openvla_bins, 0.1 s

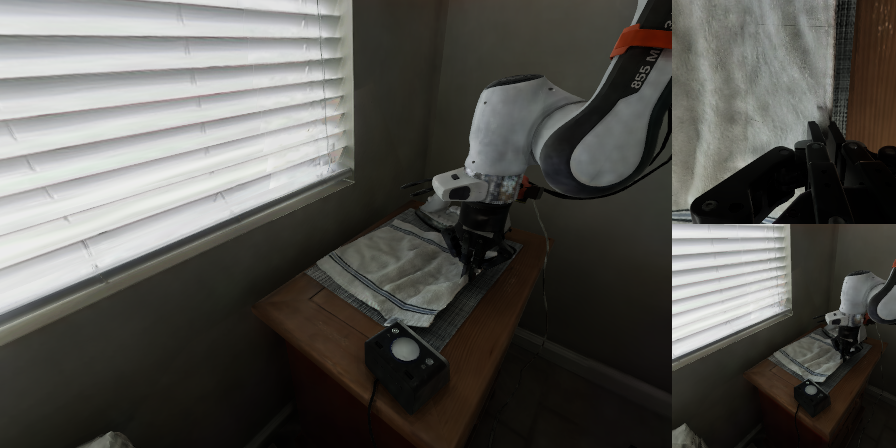R 260 97 583, 4 87 48, 69 33 -64, 9. Camera 434, -4 -87 -49

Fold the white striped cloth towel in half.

124 118 126 128 128 128 0
